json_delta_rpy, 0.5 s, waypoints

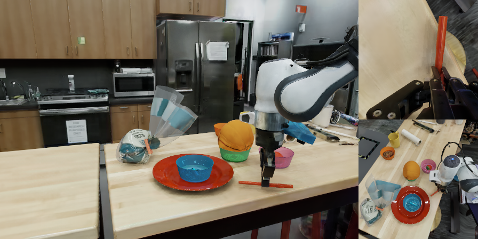R 310 72 24, 0 -1 -100, -66 75 0, 8. Camera -63 645 373, 79 -57 -24, -59 -81 -1

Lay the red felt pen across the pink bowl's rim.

{"arm": {"position": {"x": 17.9, "y": -124.2, "z": 53.7}, "rotation": {"roll": 0.2, "pitch": -0.6, "yaw": -15.6}, "grip": 0.00}}
